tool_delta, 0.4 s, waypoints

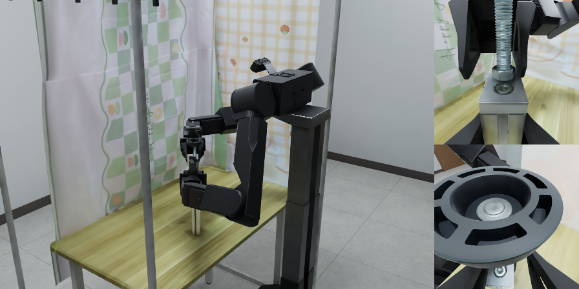R -96 657 1637, 4 39 -92, -100 1 -4, 44. L -88 713 1629, 3 0 100, 100 0 -3, 30. Camera 979, 0 34 94, 100 0 0

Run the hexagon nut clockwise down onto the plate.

R504494503508501496500 L500500500500500500470
